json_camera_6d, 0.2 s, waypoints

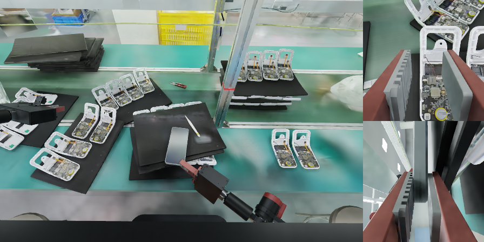R 7 159 629, -78 -50 39, -4 65 76, 9. L -500 -51 702, 23 -20 95, 96 20 -20, 21. Base. Head 0 52. Camera 697, 1 -62 -79
{"right": {"position": [0.007, 0.159, 0.629], "rotation": [0.628, -0.572, 0.527, -0.042, 0.652, 0.757], "gripper": 0.009}, "left": {"position": [-0.500, -0.051, 0.702], "rotation": [0.150, -0.960, -0.235, 0.961, 0.198, -0.195], "gripper": 0.021}, "base": [0.000, 0.000, 0.000], "head": [0.000, 0.899]}

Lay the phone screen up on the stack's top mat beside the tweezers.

{"right": {"position": [0.008, 0.164, 0.636], "rotation": [0.628, -0.582, 0.516, -0.030, 0.645, 0.764], "gripper": 0.042}, "left": {"position": [-0.500, -0.051, 0.702], "rotation": [0.150, -0.960, -0.235, 0.961, 0.198, -0.195], "gripper": 0.021}, "base": [0.000, 0.000, 0.000], "head": [0.000, 0.899]}
